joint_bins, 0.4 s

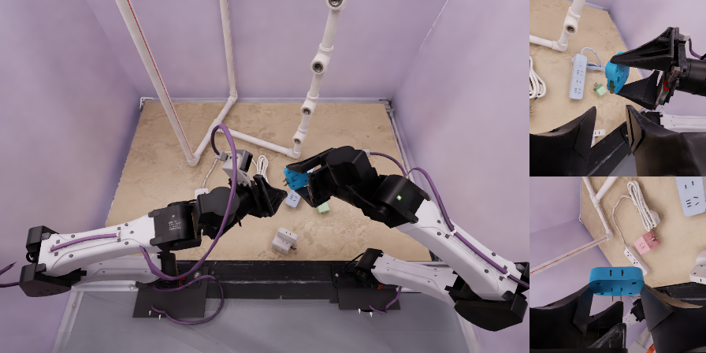R joints 49 58 67 -50 13 102, 203 -75 284, 65 41 -64, -55 -33 -77, 64. L joints -75 59 55 -13 -31 -45, 159 -17 295, 71 -65 -25, -43 -70 57, 43. Camera -108 10 855, 48 0 -88, 0 -100 0

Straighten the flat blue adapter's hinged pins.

129 128 128 128 129 128 66 138 129 119 148 143 132 127
